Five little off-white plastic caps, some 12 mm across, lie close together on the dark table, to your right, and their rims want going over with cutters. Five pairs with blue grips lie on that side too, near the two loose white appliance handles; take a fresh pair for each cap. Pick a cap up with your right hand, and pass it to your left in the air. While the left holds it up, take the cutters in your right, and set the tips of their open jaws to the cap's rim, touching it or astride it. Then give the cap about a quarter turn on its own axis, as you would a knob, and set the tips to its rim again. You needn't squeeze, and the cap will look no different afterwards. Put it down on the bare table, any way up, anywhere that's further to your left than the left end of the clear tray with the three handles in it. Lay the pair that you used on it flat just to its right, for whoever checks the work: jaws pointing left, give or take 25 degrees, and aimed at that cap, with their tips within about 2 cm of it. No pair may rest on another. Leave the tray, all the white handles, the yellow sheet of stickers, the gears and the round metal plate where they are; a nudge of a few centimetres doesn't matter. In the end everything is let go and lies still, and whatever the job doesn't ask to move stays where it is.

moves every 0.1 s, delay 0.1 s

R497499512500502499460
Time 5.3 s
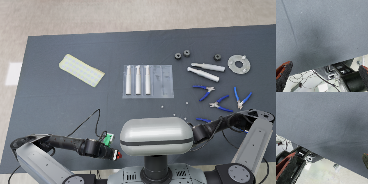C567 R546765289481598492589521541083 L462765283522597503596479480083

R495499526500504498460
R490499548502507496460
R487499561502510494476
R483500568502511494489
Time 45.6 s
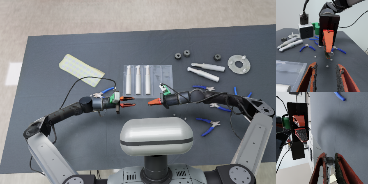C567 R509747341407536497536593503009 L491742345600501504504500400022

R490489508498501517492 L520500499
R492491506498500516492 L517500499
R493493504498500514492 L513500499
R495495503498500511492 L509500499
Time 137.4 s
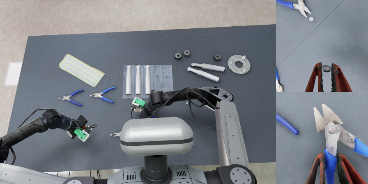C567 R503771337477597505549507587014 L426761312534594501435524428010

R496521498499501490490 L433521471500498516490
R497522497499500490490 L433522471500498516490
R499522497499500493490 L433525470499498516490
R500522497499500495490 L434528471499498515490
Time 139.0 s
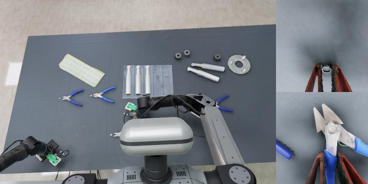C567 R497785336490599505549501587014 L379786289499600500432499427010

R506502501 L500499502
R504501501
R503501501
hold
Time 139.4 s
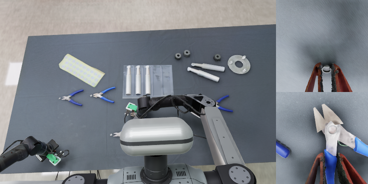C567 R498785336491599505549500587014 L379786290499600500432500427010

hold
hold
hold
R500500500500500500518 L500499501500500500522
R500500500500500500518 L500500500500500500522
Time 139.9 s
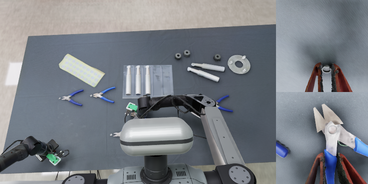C567 R499785336491600505549500587016 L379786290499600500432500427012

R500500500500500500514 L500500500499500500516
hold
hold
hold
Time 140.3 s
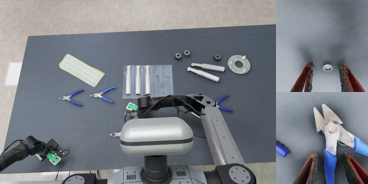C567 R499785336491600505549500587031 L379785290499600501432500427030

hold
R503493501 L508490502
R506485501 L517480506
R518479505500506500500 L541476515501499498500
R528476509499512500500 L557477521501497498500
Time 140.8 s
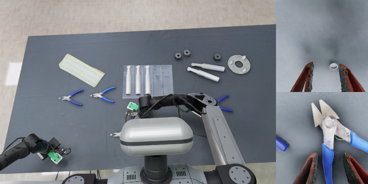C567 R501783336492600504551501586031 L384781292499600499433498426030

R538480513499515499500 L569483526501499497500
R541484515499517499500 L573487529500500497500
R541488513499517499500 L574491528500500497500
R541490513499517500500 L576492528501500497500
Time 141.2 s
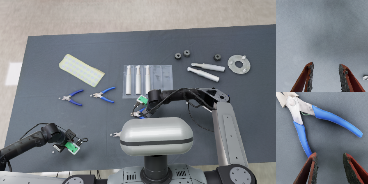C567 R514776340494600504568501574031 L407775301500600498439499421030

R541491512498517500500 L576494526500500497500
R543492512498518499500 L576495526500501497500
R543494512499518499500 L576496525500500497500
R542495511499518499500 L576497525499500497500
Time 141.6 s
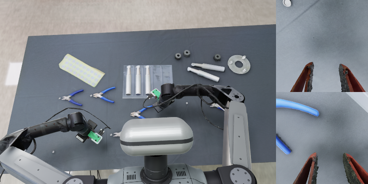C567 R527773345496600503581502558031 L431773310503600498442500418030

R542497511499518499500 L575498525499500497500
R541498511499518500500 L575498525500499498500
R541500511499519500500 L575500524499499498500
R542500512499519499500 L575501523499499498500
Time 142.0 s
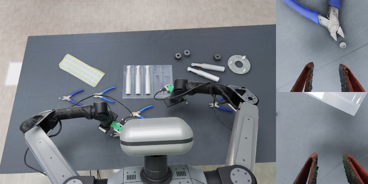C567 R544772350497600502594502534031 L461772322506600497447500415030

R543503512499519499500 L574503522499498498500
R542505512499519499500 L575504522499499498500
R535508509499515499500 L564506518499499498500
R527510507499510499500 L553506513
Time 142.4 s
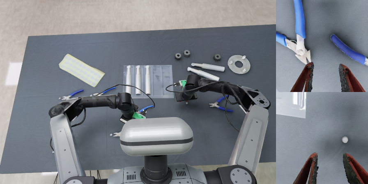C567 R560774356499600502599500511031 L487774333507600495451500413030

R515511503499505500500 L535508507
R507511500 L523510504
R501507499 L511508500
R500503499 L504504499
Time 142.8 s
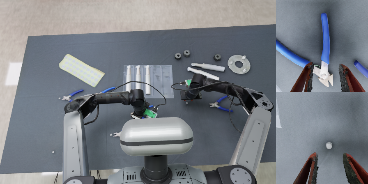C567 R565777357500600501600500504031 L499776336508600495451499413030

hold
hold
hold
hold
hold
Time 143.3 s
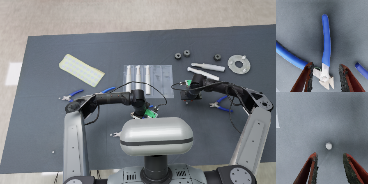C567 R566777357500600500600500504031 L500777336508600495451499413030

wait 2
R499509500500500500495 L500508500
R499517499500500500495 L499517500
R498521498 L498521499
R496521498 L499519498
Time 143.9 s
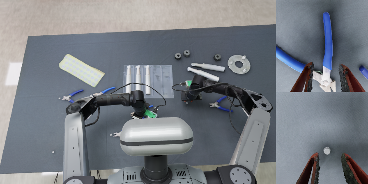C567 R566781357500600501600500503027 L499781337508600495451500413030

R496515498 L500513499
R497509498 L501508499
R497504500 L501503500
R497501500
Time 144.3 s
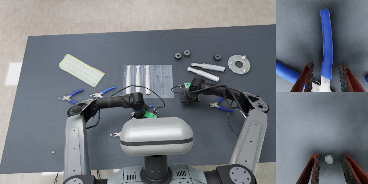C567 R566786357500600500600500503027 L499786336508600495451500413030

R497501500
R498501500
R498501500
R498501500
R498501500
R498501500
R498501499
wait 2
R499501499500500501473 L500500500500501499469
R499501499500500501473 L500500500500501499469
R501501499500501500487 L499500499500500500483
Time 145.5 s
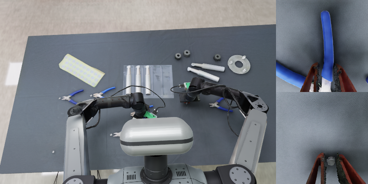C567 R565786357500600501600500504013 L500786337509599495450500413017

R501501499500501500492 L499500499500500500486
R501500499500500500492 L499500500500500500486
R501500498500500500492 L499500500500500500486
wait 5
R498491499499500501492 L492490496
R496481499499500502492 L485480492
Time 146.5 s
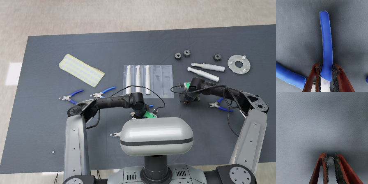C567 R565786357499600501600501503009 L499785336509599495450500413014

R485466500501500511492 L462476485
R475455504503500519492 L444476479
R471453504503501523492 L431483474
R469457503502500524492 L429488474500497501490
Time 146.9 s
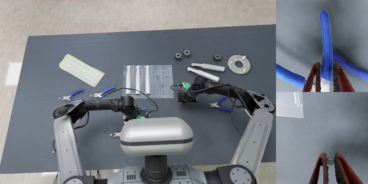C567 R556776353480598498598520502009 L486777328510599495449501414014

R465461501502500525492 L430492472500497501490
R463464501502500526492 L430495471
R461466499502500526492 L430498470
R460469498502501526492 L430499470499497501490
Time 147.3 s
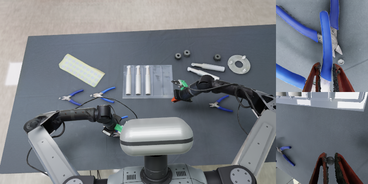C567 R540763351445583497583555502009 L461774316510599495449501414014

R458471496502500528492 L430501469499496501490
R458473494501500528492 L431502469500496501490
R460476494500500527492 L430504468500497501490
R460478495500499527492 L430505468499497501490
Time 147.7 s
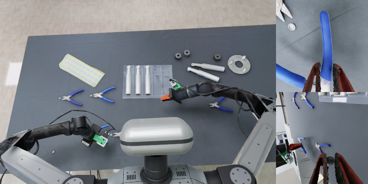C567 R523751348416555498555584502009 L436774303510599495450501414014

R464483496500500524492 L429509468499496502490
R470487497499501520492 L430512467499495502490
R475488497499500518492 L440515472499495502490
R477489499500500517492 L451516477499496502490
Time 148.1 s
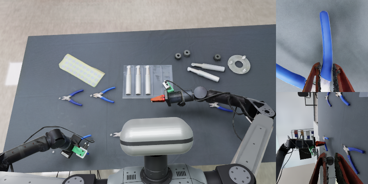C567 R511745345403524498524597501009 L412778291511599495451501413014

R482491500500500515492 L469516485
R486493500499499513492 L479515489
R491494501500499509492 L490512494
R494495502501499507492 L495510497
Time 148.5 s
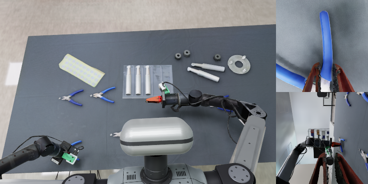C567 R506743344400505498505600499009 L401784285510599495453500412014

R496495502501499504492 L499506500
R497496503 L499503500
R498494503 L501501501
R499494504
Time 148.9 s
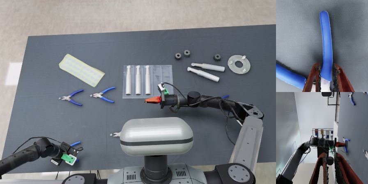C567 R505743344400500497500600499009 L400785284509599495453500412014

R499494503
R499495503
R499497502
R499498501
hold
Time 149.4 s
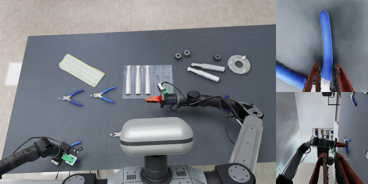C567 R504742345400500497500600499009 L400785285509599495453500412014

hold
L500500500500500500514
L500500500500500500512
L500500500500500500509
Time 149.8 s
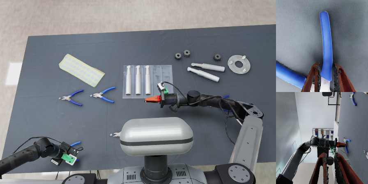C567 R504742345400500497500600499009 L400785285509599495453500412020

hold
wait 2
L504488504
L509476507
L528465518500497491500
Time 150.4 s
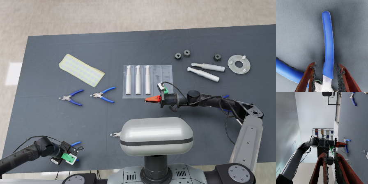C567 R504742345400500497500600499009 L401783286509599495453500412024

L541461527500493484500
L548463535500492479500
L553468537499492476500
L553473538498491475500
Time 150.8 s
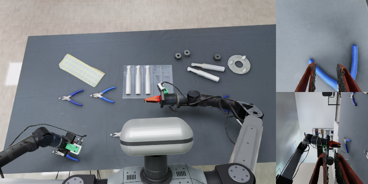C567 R504742345400500497500600499009 L417769295533594495463508408024

L555475537497492474500
L556477537496492474500
L557479536495492474500
L558480535494494474500
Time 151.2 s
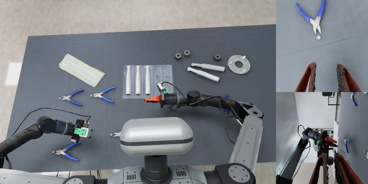C567 R504742345400500497500600499009 L438759311566575499480516403024

L559482534494494475500
L560483533493495475500
L561485530492496474500
L562486530491496474500
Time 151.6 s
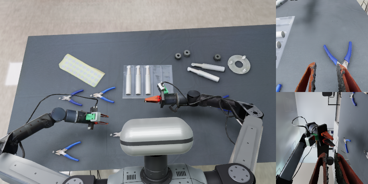C567 R504742345400500497500600499009 L459751326589547502494514401024

L563487529490497475500
L565488527491499476500
L566488526491499476500
L558492518493500483500
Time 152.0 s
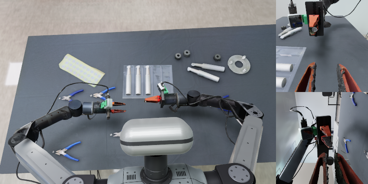C567 R504742345400500497500600499009 L482745340599513504504506400024

L550495511495501490500
L535495505498501495500
L524497503
L511498501
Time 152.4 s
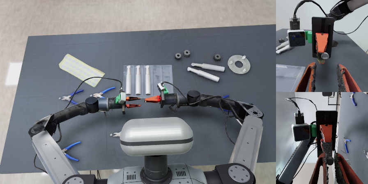C567 R504742345400500497500600499009 L499743344600501503503500400024

L504499501
hold
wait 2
L504498501
L509498501
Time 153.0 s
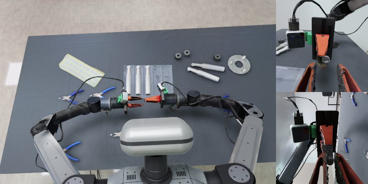C567 R504742345400500497500600499009 L500743345600501504504500400024

L510497500
L508497499
L505498500
L505498499
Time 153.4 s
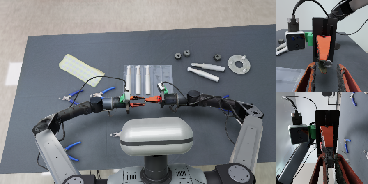C567 R504742345400500497500600499009 L503743345600501504504500400024

L503498500
L502498499
L501498499
L500498499
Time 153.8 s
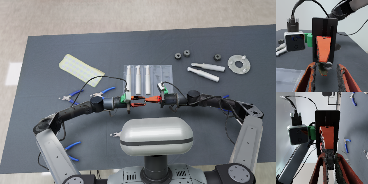C567 R504742345400500497500600499009 L504743345600501504504500400024

L501498499
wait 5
L500500500500500500475
L500500500500500500475
L500500500500500500488
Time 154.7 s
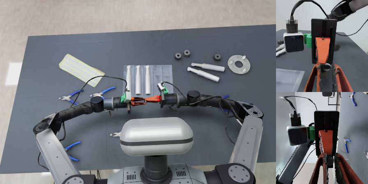C567 R504742345400500497500600499009 L504743345600500504504500400011

L500500500500500500490
L500500500500500500490
L500500500500500500490
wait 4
R500500500500500500524
R500500500500500500524
R501500500500500500517
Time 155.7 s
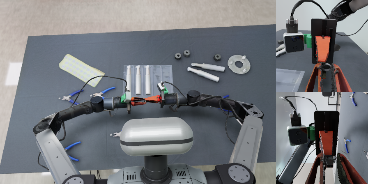C567 R504742345400500497500600499022 L504743345600500504504500400010

hold
hold
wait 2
R514501500501501499500
R528502500
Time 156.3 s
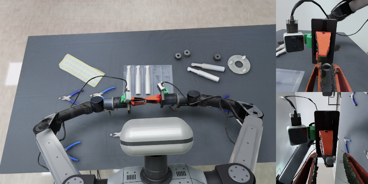C567 R504742345400500497500600499031 L504743345600500504504500400010

R551507502509502492500
R566511503517504485500
R575511504520504481500 L496500500496500503490
R577512505521504480500 L493501500492500507490
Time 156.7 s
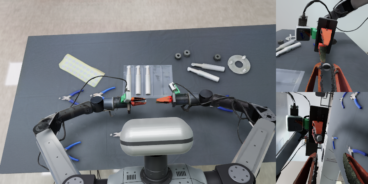C567 R522745344401513498512598517031 L504743345600501504504498400010

R577512505522502479500 L491501500489499511490
R576512504521500479500 L489502501486498513490
R575512504521499478500 L490501500487498513490
R574514503521498478500 L492501501488498512490
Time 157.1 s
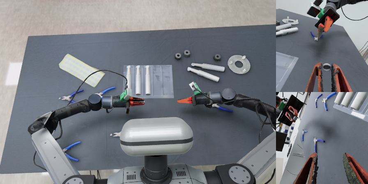C567 R547750346407536505535583543031 L502743344599514503506479402010

R573514502520495477500 L493501500488497512490
R573516502519494476500 L494501499489496512490
R572517503519493476500 L495501499489496512490
R572519502518492475500 L495502499489496512490
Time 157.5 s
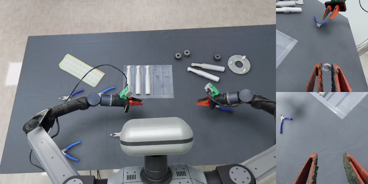C567 R577758348423563513551547572031 L500745344594533503518458411010

R570523502516490474500 L495502498488495513490
R569525501515489474500 L496503497487494513490
R555525501511491479500 L496503497491495512490
R542526498506493483500 L497504497492496510490
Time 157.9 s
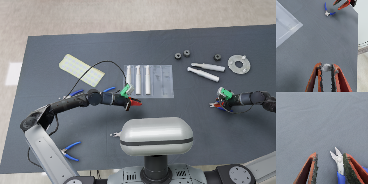C567 R603768350446581522548509587031 L498746343587549503534444424010

R524523498502496491500 L499503497495497507490
R512519498 L500503497497498505490
R503511499 L500502497499500503490
R500505500 L500501498
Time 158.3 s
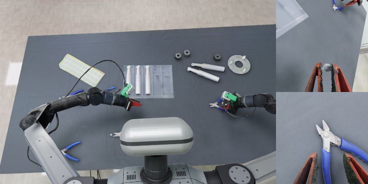C567 R613775350455586523544499590031 L497747342583556503543441431010

hold
hold
hold
hold
hold
